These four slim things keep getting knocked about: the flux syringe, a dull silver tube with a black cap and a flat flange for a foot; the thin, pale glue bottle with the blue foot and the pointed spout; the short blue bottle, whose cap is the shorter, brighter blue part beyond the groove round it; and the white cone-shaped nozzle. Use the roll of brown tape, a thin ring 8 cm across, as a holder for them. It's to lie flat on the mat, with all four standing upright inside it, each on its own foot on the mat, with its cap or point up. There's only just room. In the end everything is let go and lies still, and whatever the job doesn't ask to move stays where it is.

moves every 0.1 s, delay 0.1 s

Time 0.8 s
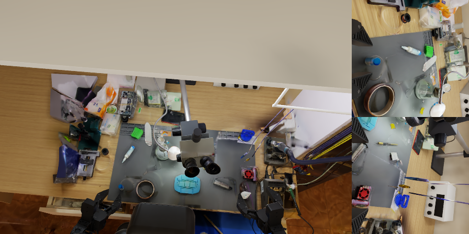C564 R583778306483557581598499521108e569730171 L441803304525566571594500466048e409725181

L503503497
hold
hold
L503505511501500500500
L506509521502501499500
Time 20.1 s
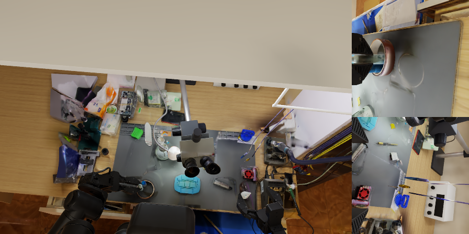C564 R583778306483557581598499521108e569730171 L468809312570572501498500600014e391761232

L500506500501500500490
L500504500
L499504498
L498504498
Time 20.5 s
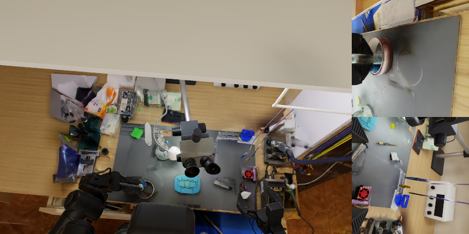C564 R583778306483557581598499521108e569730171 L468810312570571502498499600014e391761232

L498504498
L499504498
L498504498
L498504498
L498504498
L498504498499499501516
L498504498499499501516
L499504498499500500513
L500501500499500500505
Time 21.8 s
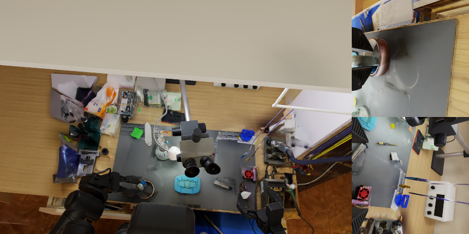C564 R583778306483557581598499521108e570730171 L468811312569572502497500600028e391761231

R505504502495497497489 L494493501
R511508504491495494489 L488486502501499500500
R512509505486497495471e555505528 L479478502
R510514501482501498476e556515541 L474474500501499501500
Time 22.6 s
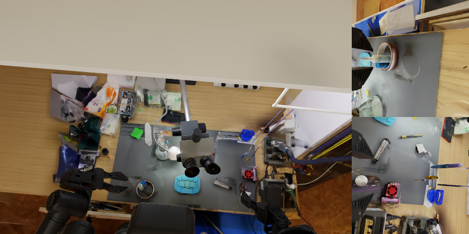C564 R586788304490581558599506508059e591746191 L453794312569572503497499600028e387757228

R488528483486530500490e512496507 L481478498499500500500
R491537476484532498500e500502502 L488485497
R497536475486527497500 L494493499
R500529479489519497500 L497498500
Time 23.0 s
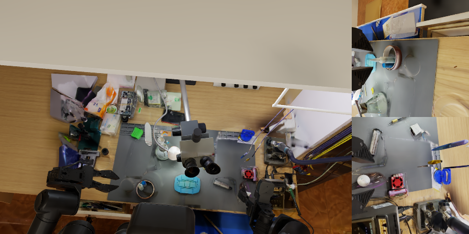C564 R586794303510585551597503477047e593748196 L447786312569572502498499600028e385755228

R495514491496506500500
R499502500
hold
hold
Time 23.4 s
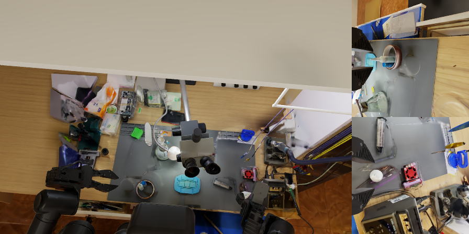C564 R586800299516588544594500466046e590750196 L446786312569572502497499600028e385755228

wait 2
R501508504
R504517508
R505524509
R505525510
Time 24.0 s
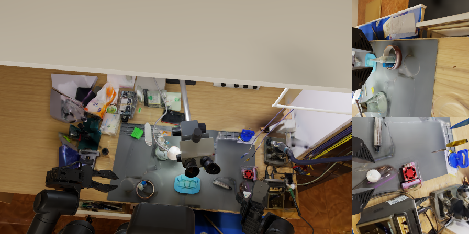C564 R587804301516588544594500466046e589751197 L446786312569572502497500600028e385755228

R503521508
R502517506
R501511504
R501507503
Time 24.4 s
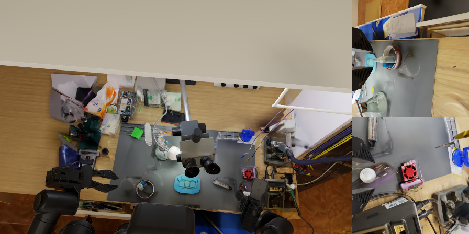C564 R588811304516588544594500466046e588754199 L446786312569572502497500600028e385755228

R501504502500500501460
R501502500500500500460
R503501499499500499464
R501501499499500500481
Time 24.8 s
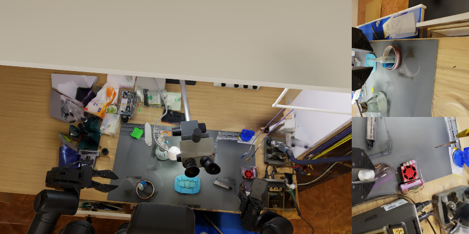C564 R588812305516588544594500466020e588754200 L446786312569572502497500600028e385755228

R501501500500500500481
R501501500500500500481
hold
hold
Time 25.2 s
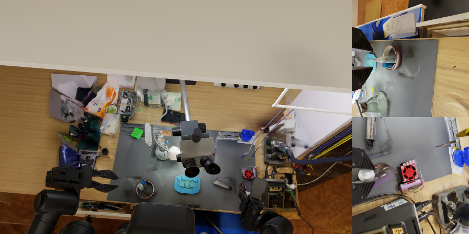C564 R588812305516588544594500466020e588754200 L446786312569572502497500600028e385755228

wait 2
R498494497500499500490
R495487495500497500490
R479483491500491500490
R467483487500486500490
R451486485501481501490
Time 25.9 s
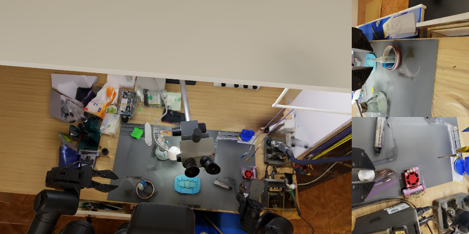C564 R583808302512589544597500474020e590752198 L446786312569572502497500600028e385755228

R442489485502477502490
R436490487503475502490
R435490490503475501490e520492512
R433492493503476501490e524499527
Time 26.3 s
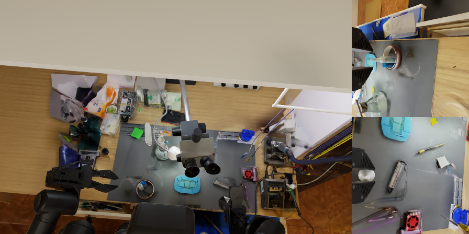C564 R559804298495588548600502506020e592750198 L446786312569572502497500600028e385755228

R435494494503476500490
R435494496502478499490
R435494499503480499490
R432496503502482501490e487529561
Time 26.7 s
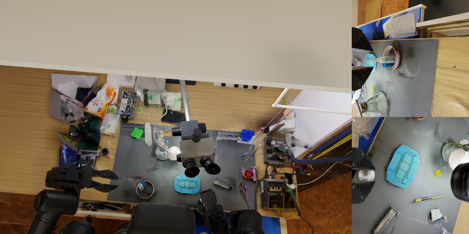C564 R534803295482587546593499537020e596755212 L446786312569572502497500600028e385755228

R432496503501484501490e481527565
R437497507502486499490
R437496510502488499490
R438497511501492500490e460515555
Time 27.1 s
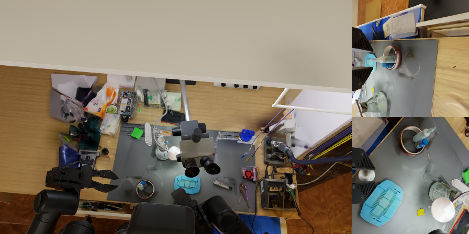C564 R509803298475587542583497555020e587766236 L446786312569572502497500600028e385755228

R439498512500495500490e478498573
R445498512499498500490
R452497514
R466499506499500500490e483489542
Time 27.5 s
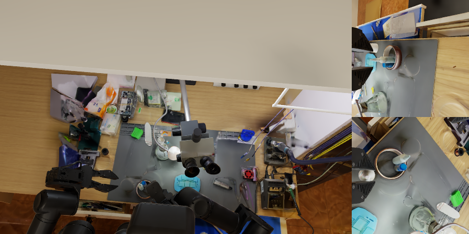C564 R489803303473588540581498558020e577768259 L446786312569572502497500600028e385755228

R479501500498501501490e489493523
R491501499
R496499499
R498498501
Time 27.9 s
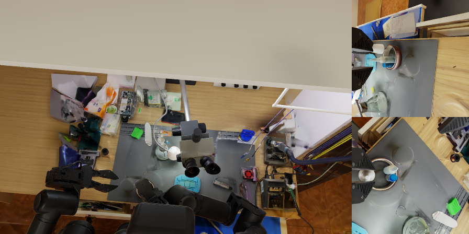C564 R480803304473588538582500558020e573765270 L446786312569572502497500600028e385755228

R498498501
R498499500
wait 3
R491498504
R483497508501500499490
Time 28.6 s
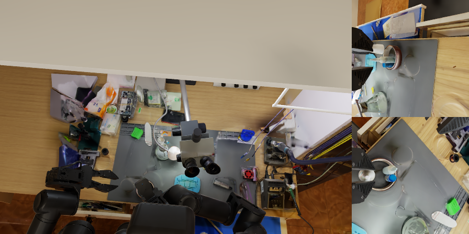C564 R479803305473588538582500558020e572765271 L446786312569572502497500600028e385755228

R484500507e488492520
R490504505
R496510502
R499513500
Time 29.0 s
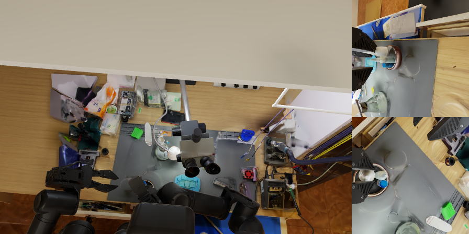C564 R473804307473588539582499558020e568763276 L446786312569572502497500600028e385755228

R501515498e506495505
R502517499499501499490e507494507
R503514502
R503514500
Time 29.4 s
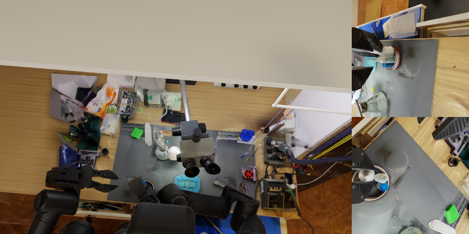C564 R472809306473588539582500557020e569762277 L446786312569572502497500600028e385755228

R501508500
R501506500499500500490
R501503501
R503502501e504497503
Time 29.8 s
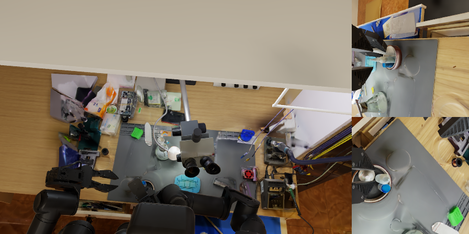C564 R472811306473588538582500558020e569762276 L446786312569572502497500600028e385755228

R502502501
R502501501
hold
hold
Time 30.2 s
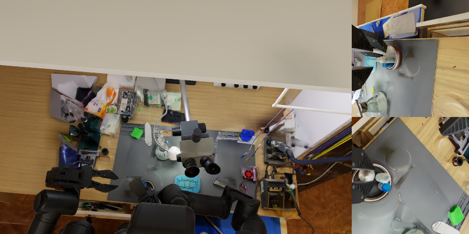C564 R472812306473588538582500557020e570762277 L446786312569572502497500600028e385755228

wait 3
R500500500500500500514
R500500500500500500513
R500500500500500500511
R500500500500500500505
hold
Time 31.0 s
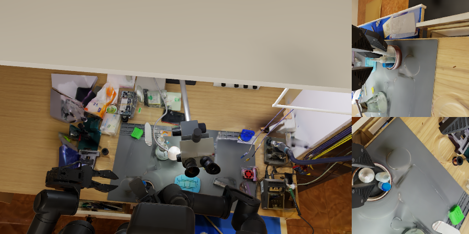C564 R472812307473588538582500557031e570762277 L446786312569572502497500600028e385755228

hold
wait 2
R501492497500499501500
R502484494
R507477491500501501500
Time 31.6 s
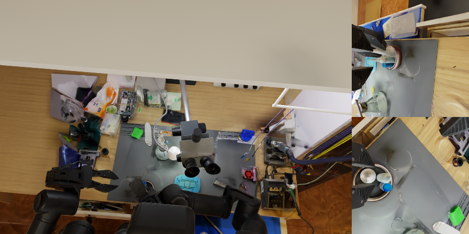C564 R473810305473588538582501558032e571761277 L446786312569572502497500600028e385755228

R512475487499503501500
R518486485495515505500
R521499486491525509500e526501484
R527512487487535512500
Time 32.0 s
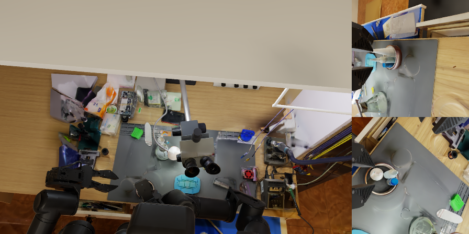C564 R478803301474589538589508544032e575762273 L446786312569572502497500600028e385755228

R529517491486541514500
R532520489484544515505
R534518491485544516505
R537515492485544516506e512506429
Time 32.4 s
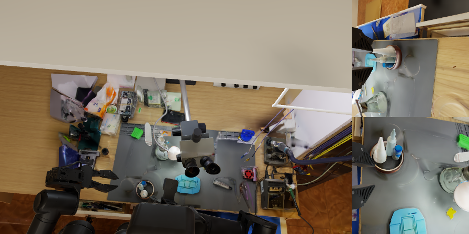C564 R490809299476590537593532483034e584766253 L446786312569572502497500600028e385755228

R539513493485545516500e505503430
R541510495485545516500
R543508496485544516500
R548503503486545516505
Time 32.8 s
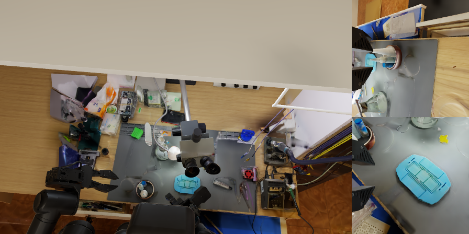C564 R506813297477591534552542425039e586767229 L446786312569572502497500600028e385755228

R552499508486546516505e488496457
R557495514487545515505e484498466
R562495516486544515500
R565492519487538512500
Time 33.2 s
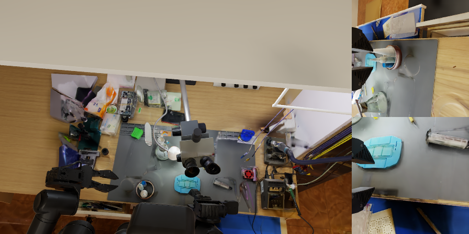C564 R528813300476592531485528405044e584765216 L446786312569572502497500600028e385755228

R567490520488533510500
R566488524490523507500
R567485529492513503500e553472537
R559487529495503501500e536476522
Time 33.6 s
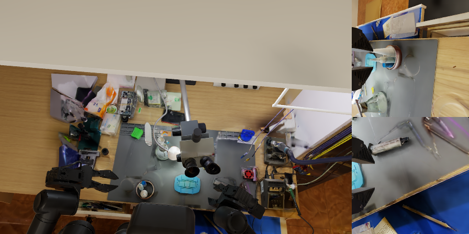C564 R553810305473593523446505416045e595760224 L446786312569572502497500600028e385755228

R553488528497496499500
R533492518498494499500
R517496510499494500500
R505499503500496501500e510490503
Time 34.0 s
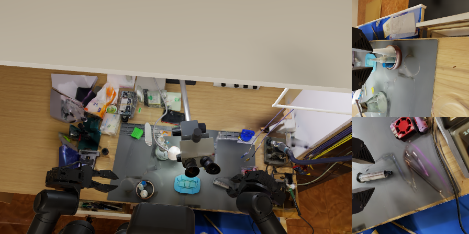C564 R569806313471594517451500413045e605753230 L446786312569572502497500600028e385755228

R503499502e509491502
R502499499
hold
hold
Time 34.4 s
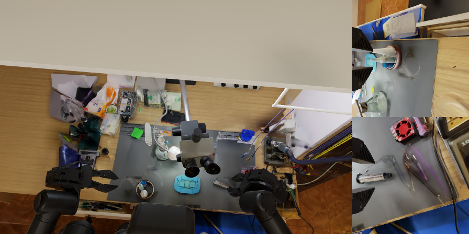C564 R570806314470594516452500412045e607751230 L446786312569572502497500600028e385755228

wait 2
R496510499499499500500
R492519499
R490526500
R491528503e500501506
R493524503e504497508
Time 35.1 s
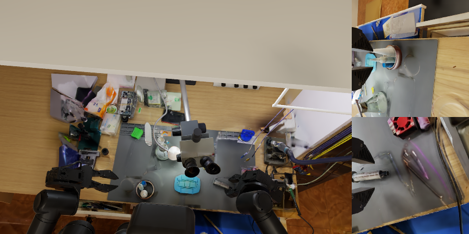C564 R567813314470594516453500412045e606753230 L446786312569572502497500600028e385755228

R497518502
R498512502
R497508502
R499504502500501500460
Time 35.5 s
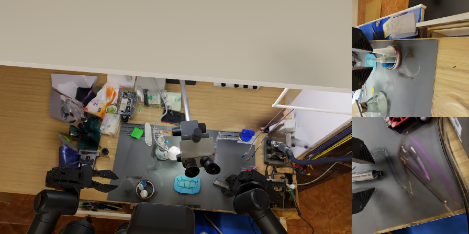C564 R566820315470594515453499412045e606753232 L446786312569572502497500600028e385755228

R499502501500501500460e504497502
R500501500500501500466e504496502
R501501500500500499483
R500501499500500500483
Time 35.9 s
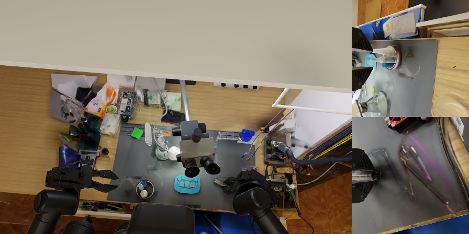C564 R565820316470594516452500412018e607752233 L446786312569572502497500600028e385755228

R500501499500500500483
hold
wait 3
R497494496500501502490
R494487493500502503490
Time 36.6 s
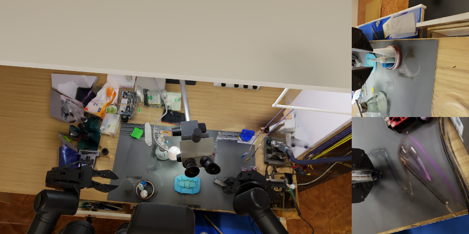C564 R565820315470594516452500412018e606752232 L446786312569572502497500600028e385755228

R485482490502506509490
R476481487503509515490
R469483485506505518490e476511453
R465482486511499519490e468510446
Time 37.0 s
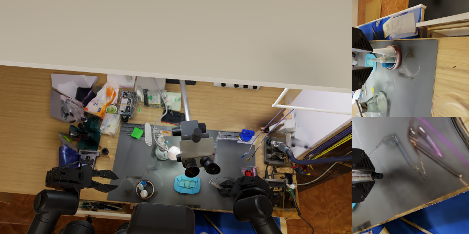C564 R557813312457588522446495416018e602754222 L446786312569572502497500600028e385755228

R467484486517490515490
R470487487522484510490
R474490488526478504490
R478494489528474500490e491492477
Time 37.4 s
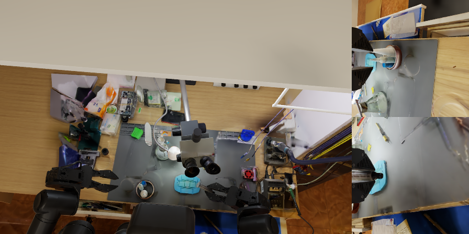C564 R542806308437569535464513408018e592755204 L446786312569572502497500600028e385755228

R482496491530473496490e498494489
R484497495533474494490
R486497496535473491490
R487498496535473490490
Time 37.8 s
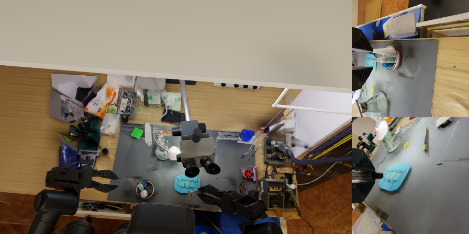C564 R533803306428557538503558419018e592751200 L446786312569572502497500600028e385755228

R487496498536474489490
R487495500537475488490
R486495498538476488490
R485495497538476488490
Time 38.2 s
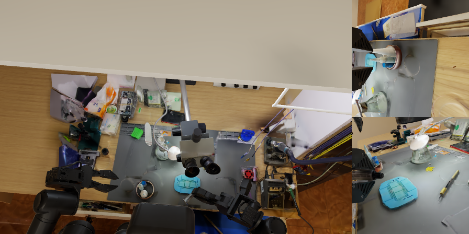C564 R527802305423551538541586468018e595752203 L446786312569572502497500600028e385755228

R484495496534479490490
R489495498522487494490
R488497494521487494490
R490499494518488495490
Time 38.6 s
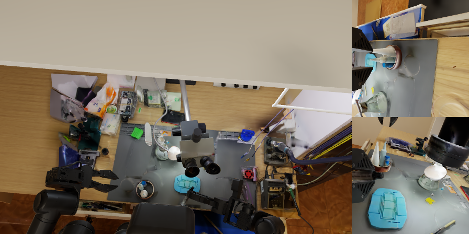C564 R522802304420546539556581518018e591754202 L446786312569572502497500600028e385755228

R485497492524485494490
R484498495535481491490
R475497488538478491490
R473498488538479492490
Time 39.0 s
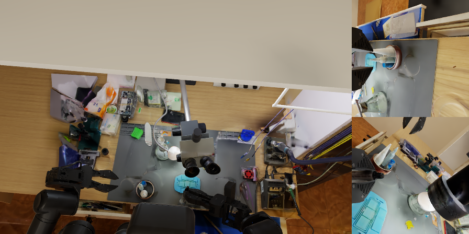C564 R517800304417540539556555562018e595749199 L446786312569572502497500600028e385755228

R475500490534483493490e497503500
R476500492531486494490e490510501
R482496496523491497490
R488496497515495499490
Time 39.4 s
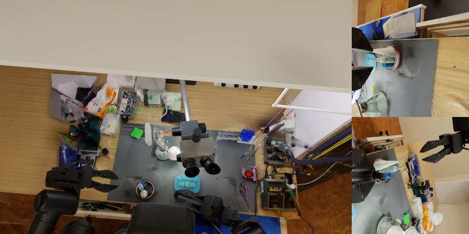C564 R507799302413532537542510590018e595749200 L446786312569572502497500600028e385755228

R495498499507498500490
hold
hold
hold
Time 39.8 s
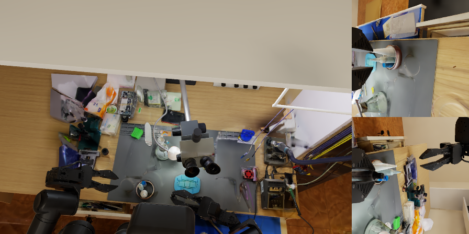C564 R505798301412529537539501592018e593751201 L446786312569572502497500600028e385755228

hold
R484496509501499500490
R467492516502499501490
R457490518
R456495516
R458497515500500501490
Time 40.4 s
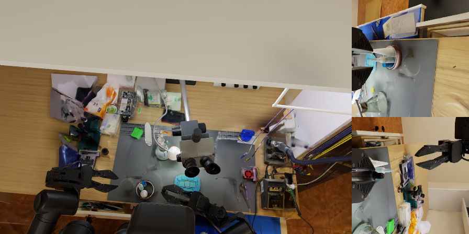C564 R492797307412529537538500592018e588758206 L446786312569572502497500600028e385755228

R461499514499500500490
R469503510
R476505507499500499490
R488512504
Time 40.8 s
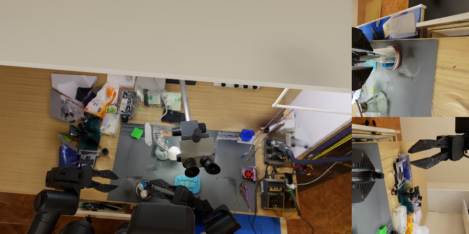C564 R478798312412529537538501592018e580765212 L446786312569572502497500600028e385755228

R495513502
R500518500
R500518500
R501515500
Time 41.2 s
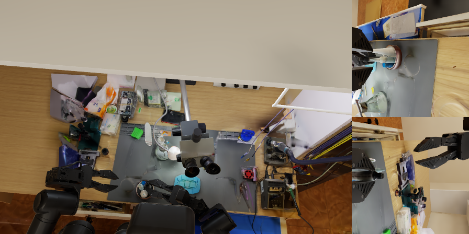C564 R476804313412530536538501592018e577767214 L446786312569572502497500600028e385755228

R501512500
R500508500
R500505500
R500502501
